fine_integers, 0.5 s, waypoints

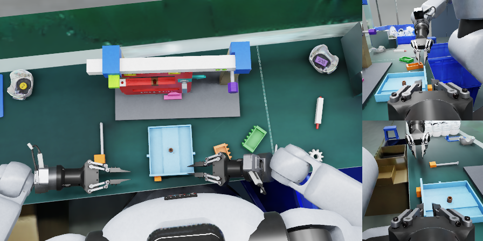R 178 -35 64, 9 84 -54, 99 -13 -3, 18. L 181 141 92, -7 -96 -25, -100 7 0, 20. Camera 120 -3 1273, 17 -2 -99, -11 -99 0
17829,-3530,6392,-17394,-15012,-9249,1789,18073,14110,9240,13397,-14335,10322,1981

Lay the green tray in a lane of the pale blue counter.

20709,-17442,7341,-23281,-12990,-7671,1934,18095,14120,9249,13394,-14324,10334,1934
